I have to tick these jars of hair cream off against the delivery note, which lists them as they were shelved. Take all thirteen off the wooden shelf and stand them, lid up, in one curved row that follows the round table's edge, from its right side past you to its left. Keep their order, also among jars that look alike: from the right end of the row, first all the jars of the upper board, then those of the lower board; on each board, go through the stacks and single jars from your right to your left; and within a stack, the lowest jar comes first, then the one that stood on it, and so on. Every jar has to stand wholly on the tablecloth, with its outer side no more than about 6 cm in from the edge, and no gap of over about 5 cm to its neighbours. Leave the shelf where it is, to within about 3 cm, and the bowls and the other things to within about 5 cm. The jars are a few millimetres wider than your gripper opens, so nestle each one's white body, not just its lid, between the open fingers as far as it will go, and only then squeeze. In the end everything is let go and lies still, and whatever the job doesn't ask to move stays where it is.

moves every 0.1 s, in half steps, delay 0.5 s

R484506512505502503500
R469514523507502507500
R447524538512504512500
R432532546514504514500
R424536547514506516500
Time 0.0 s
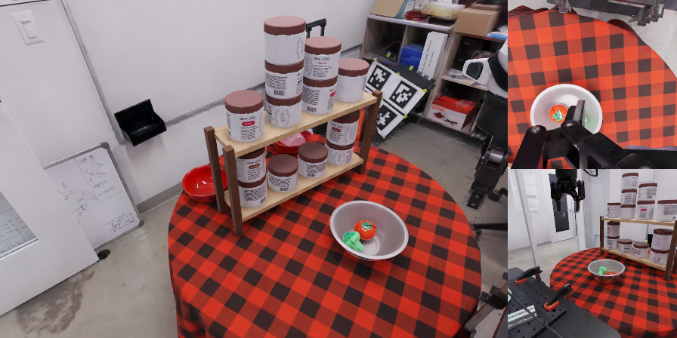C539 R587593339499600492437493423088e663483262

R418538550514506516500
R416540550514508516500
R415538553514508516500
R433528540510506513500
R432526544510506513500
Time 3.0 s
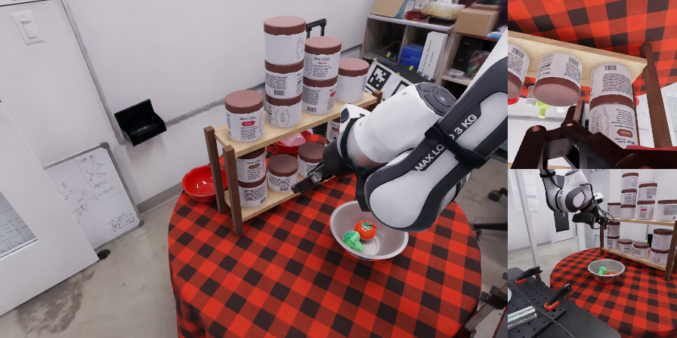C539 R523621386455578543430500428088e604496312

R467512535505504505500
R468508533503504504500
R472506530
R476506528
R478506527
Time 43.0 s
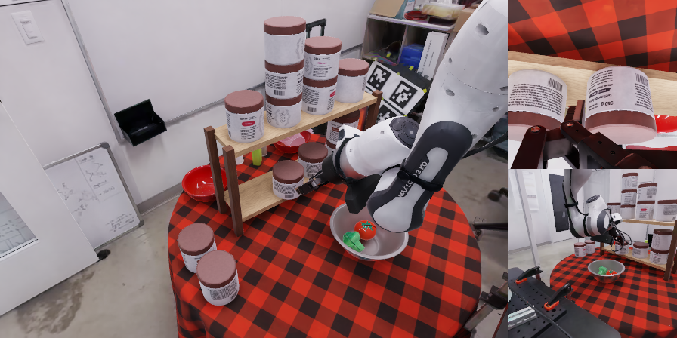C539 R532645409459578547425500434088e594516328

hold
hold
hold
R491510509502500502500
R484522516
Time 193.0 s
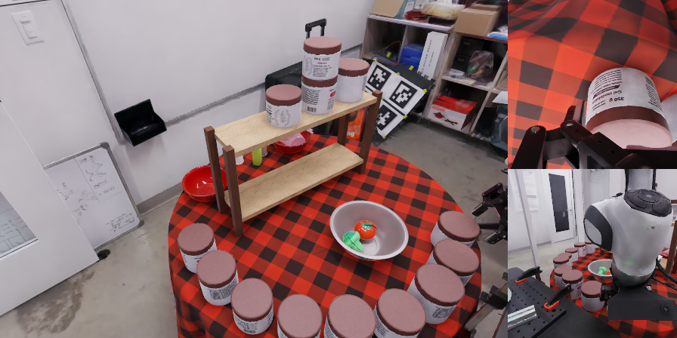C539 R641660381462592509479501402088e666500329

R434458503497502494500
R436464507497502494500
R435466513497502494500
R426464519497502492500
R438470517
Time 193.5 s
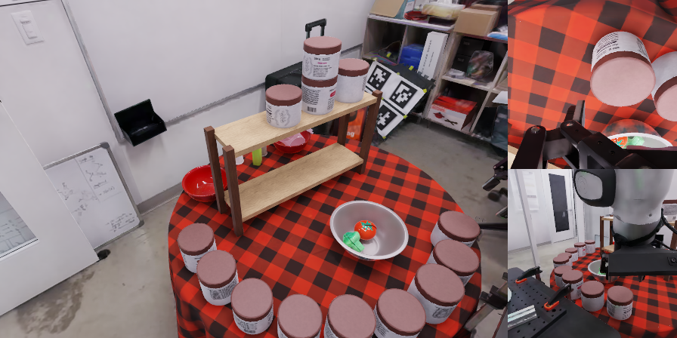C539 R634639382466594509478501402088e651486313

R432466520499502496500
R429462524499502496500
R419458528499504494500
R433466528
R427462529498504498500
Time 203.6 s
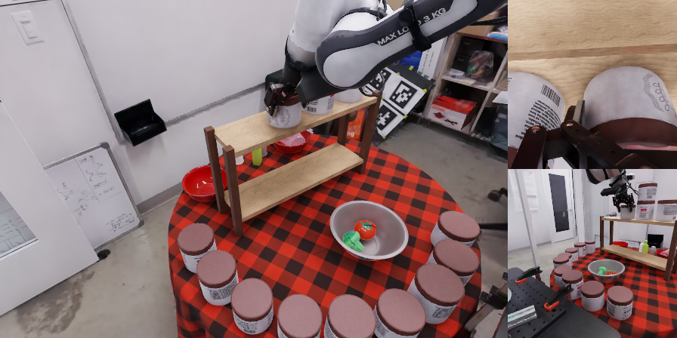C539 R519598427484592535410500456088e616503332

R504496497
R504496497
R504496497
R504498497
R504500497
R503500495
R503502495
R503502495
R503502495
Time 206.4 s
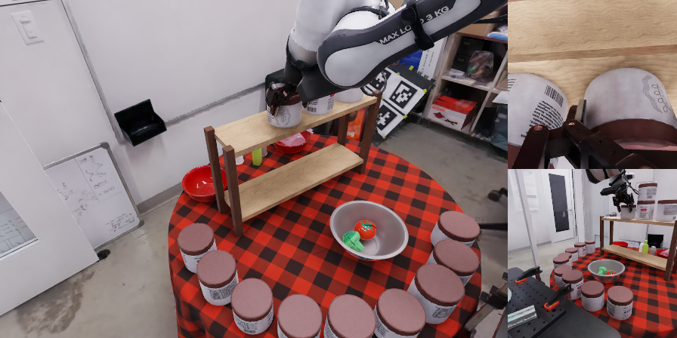C539 R520597427484592535410501457086e617501330

R553480406502472502490
R555480407503472504490
R541476432503478504490
R551484448505480503490
R561490461505482503490
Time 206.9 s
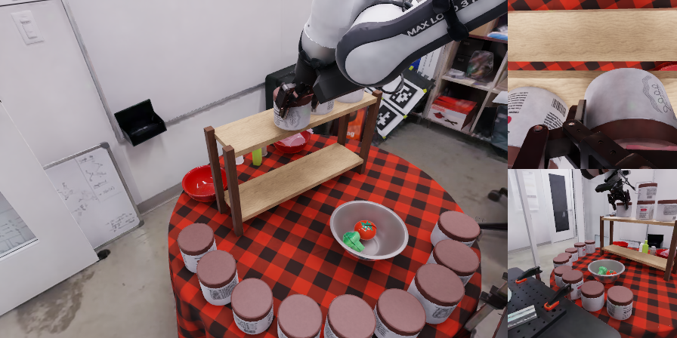C539 R525594414481593532414501449086e622494323

R570498468505482503490
R577508485505486503490
R579512501507488503490
R577514513507490505490
R551504517507492505490
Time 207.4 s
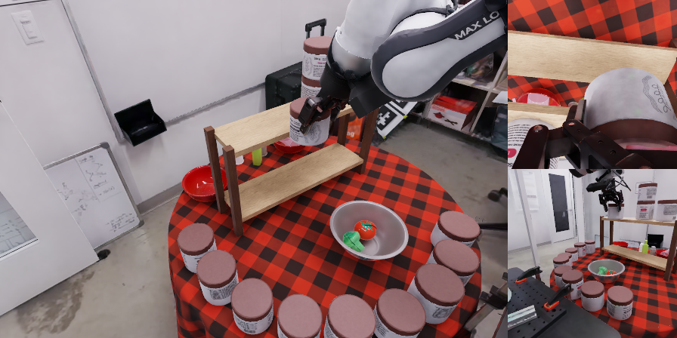C539 R535596401478593529421500439086e628487313

R548504522507492505490
R548504525507492505490
R555508529507490505490
R540500529507492505490
R545504530507490505490
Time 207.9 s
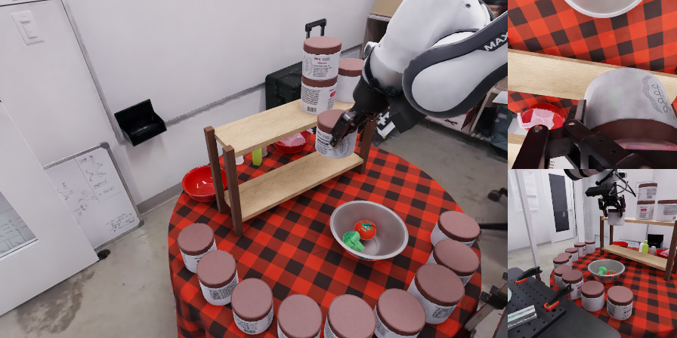C539 R552604399477594527424500435086e632484308

R547506530507488505490
R555514533507486507490
R539508531507488507490
R541510533507486507490e512506516
R543514534507482507490e517508522
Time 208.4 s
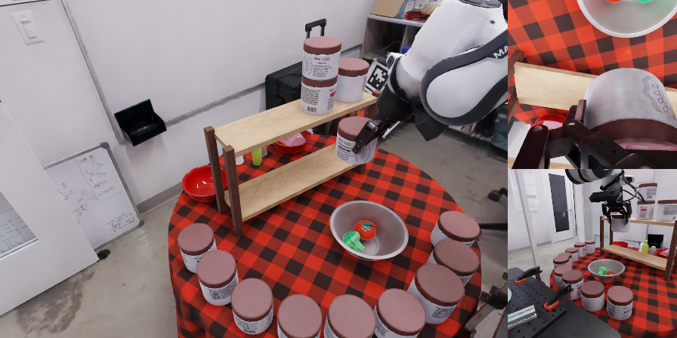C539 R565610401477594526426500433085e635484309

R551518535507480505490
R539510535507484505490
R546512536507484505490
R547514536507480507490
R556518537507478507490
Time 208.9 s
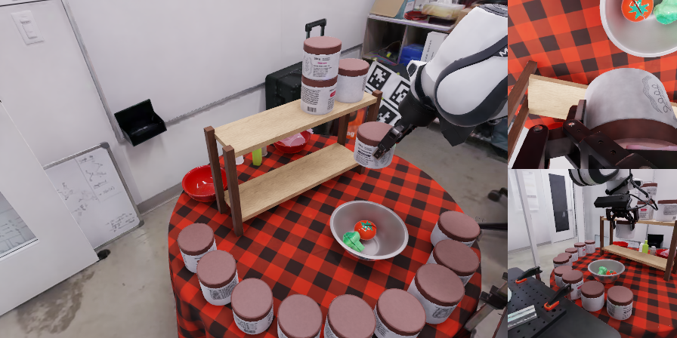C539 R577615403474594524430499429085e638484311

R540510537507482507490
R544512538507480507490
R546514536507478507490
R554516537507474507490
R539510535505480507490
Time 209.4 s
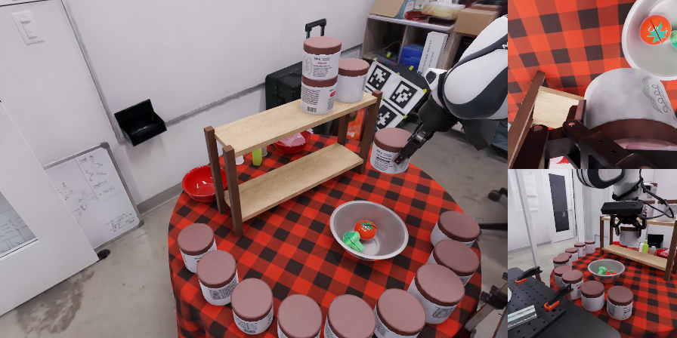C539 R591621404473594522437500422085e643486314

R545512534505476507490
R547512534505472507490
R558512538505468507490
R542506540503474508490
R547506544503472508490
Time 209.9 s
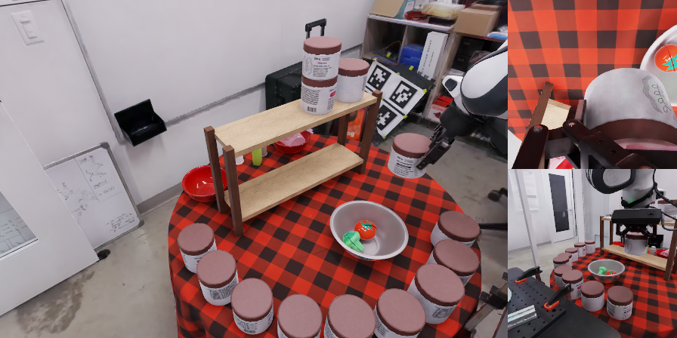C539 R604627406471594519446500416085e651488318

R551510545505470507490
R563514546505466507490
R551510543505474507490
R553518543503472508490
R555526543505470507490
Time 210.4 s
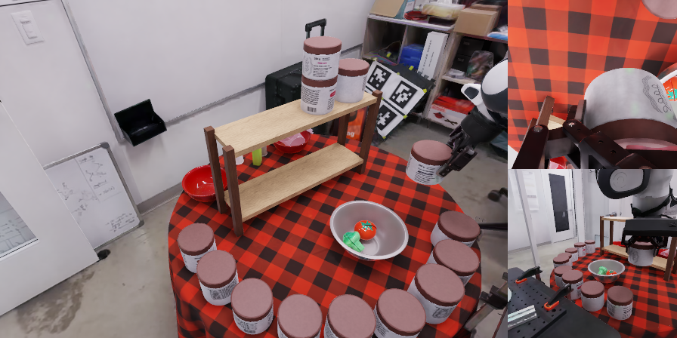C539 R617632406468594515457499410085e660491320

R562534542505466507490
R558550538505468507490
R551566535503468508490
R537570533503470508490
R518580530503474508490
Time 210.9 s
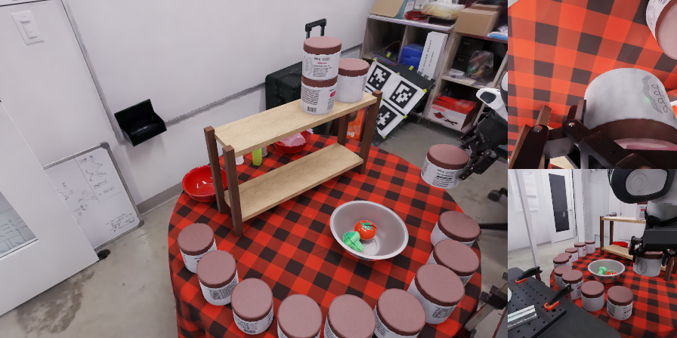C539 R629636407465593509472499404085e669495323

R504586528503476506490
R496580527505480505490
R490576528505482503490
R490568530507486503490
R492562531508486503490
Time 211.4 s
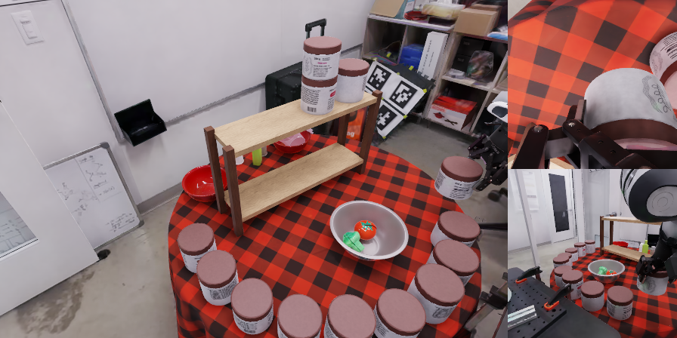C539 R640650406463593503488498401085e678504328

R493552533508488503490
R495544533508490501490
R497536533506492501490
R496530531506494501490
R497524533506494501490
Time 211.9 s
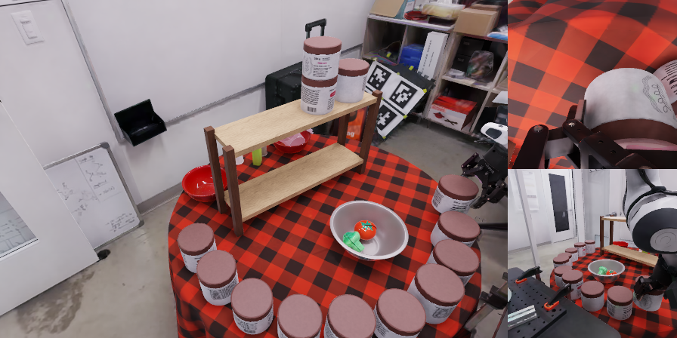C539 R640662405462592499495497400085e682512334

R496522531508494501490
R496522531508494501490
R496524529508496499490
R496524529506496499490
R496518529506494499490
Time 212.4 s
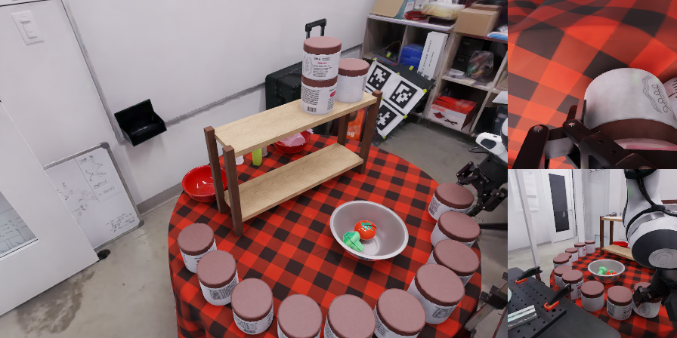C539 R640668404461592498497497400085e684517338

R496512531506494499490
R496508531506494501490
R498506531506496501490
R498506529506496501490
R498506529506496501490
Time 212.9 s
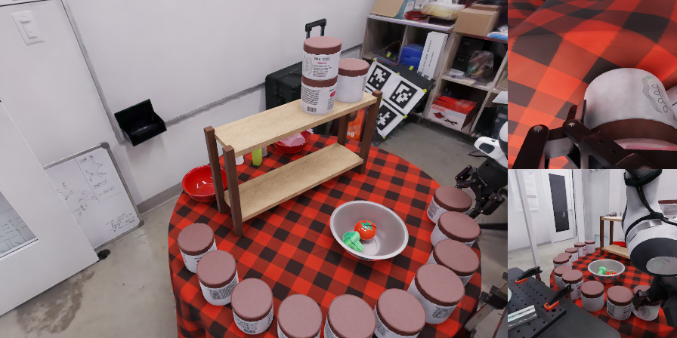C539 R640671404461592499497497400085e684520339

R497506525506496499490
R497504519
R497504510
hold
hold
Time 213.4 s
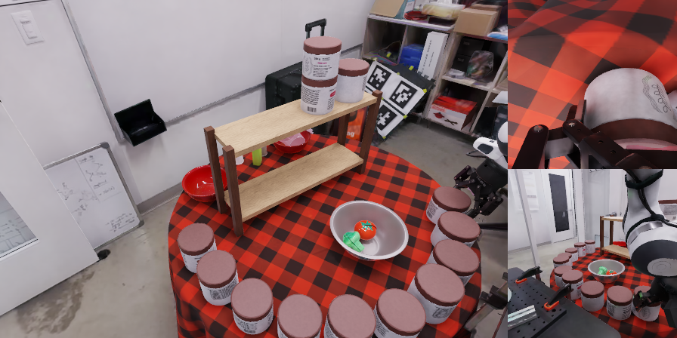C539 R640671406461592499498498400085e684521340

R504498497
R501498496
R501496496
R499496496
R499496496
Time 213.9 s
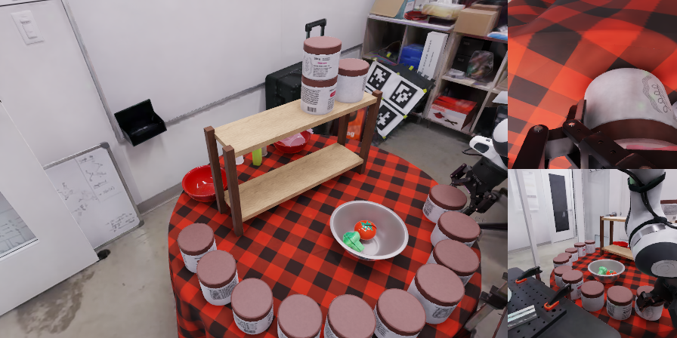C539 R639672408461592501500500400085e683522341

R499496496
R499496496
R499496496
R499496496
R499496496
R499496496
R500496498
R500496498
R502496498
R502496498
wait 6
R500500502498500502514
hold
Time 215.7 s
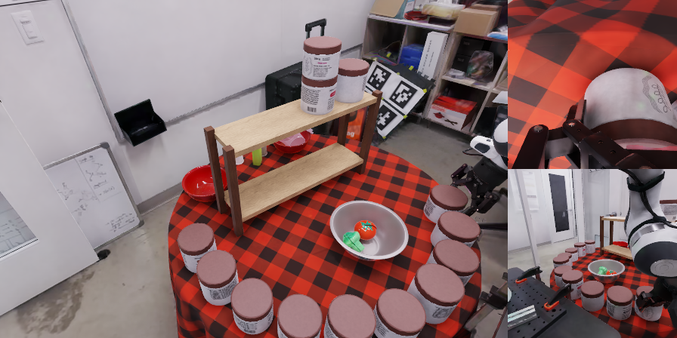C539 R639672408462592501500500400085e683521341

hold
R500502500
R500504498
R499506496
R514494496
R526482498
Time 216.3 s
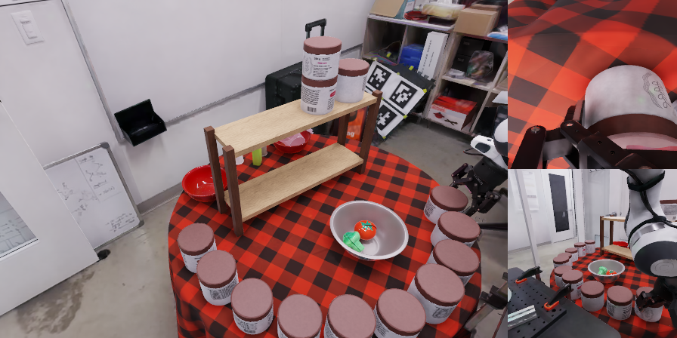C539 R639671408461592501499501400088e684521340

R540450500
R551422503
R553388501
R550366495
R519356491501504496500
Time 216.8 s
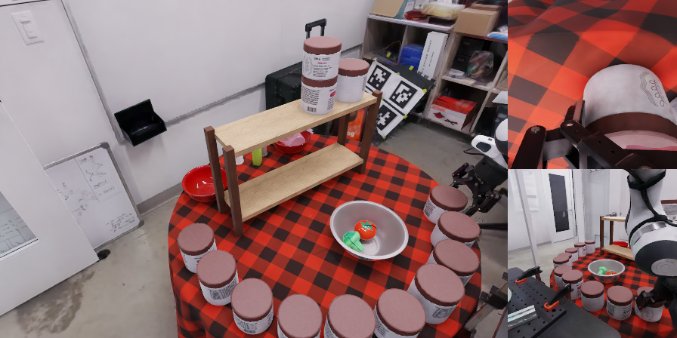C539 R640670408461592500499500400088e684520338

R492354487501510492500
R450366487498520488500
R419378487496528484500
R400386490495534480500
R396392493495536479500
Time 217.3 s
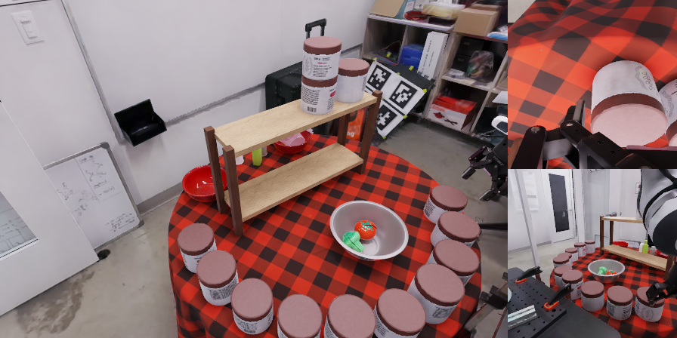C539 R649652411460592501498500400088e684510330

R397392499497538478500
R399392502497540480500
R402390504497542482500
R402390506498542484500
R400388508498542488500
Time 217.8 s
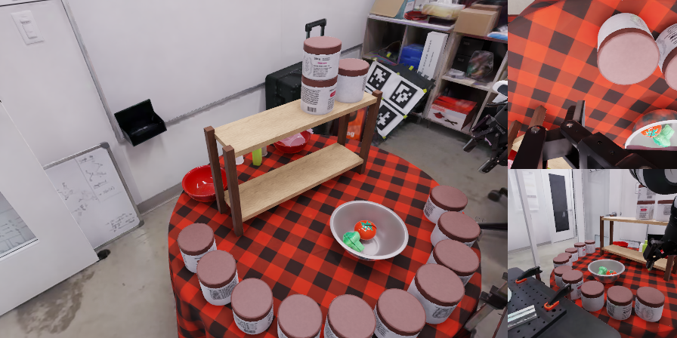C539 R635630411466594505485499401088e670494319

R397386513499542490500
R394382519499542494500
R392382521499540496500
R390382524500540500500
R388382524500540502500
